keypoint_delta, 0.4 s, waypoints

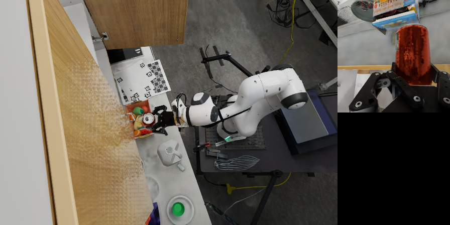R -104 965 297, -87 49 6, -7 0 -100, 66. Camera 1474, 0 94 33, 100 0 0

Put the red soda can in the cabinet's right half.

R460420598481502436528502448
